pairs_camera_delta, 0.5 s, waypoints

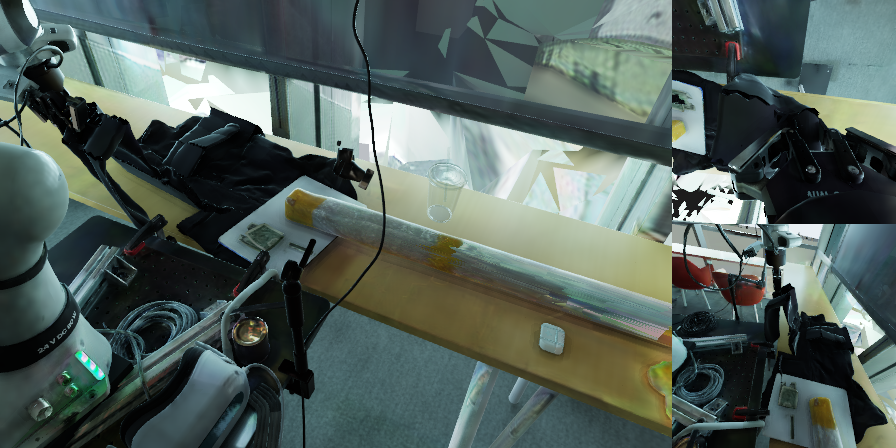R -531 -183 967, 7 66 75, -94 -21 28, 33. Camera 745, 0 -74 -67

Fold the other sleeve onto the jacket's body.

position x=+17 y=+38 z=+69 rotation rx=-9.1 ry=-4.2 rz=+4.5 grip=-33
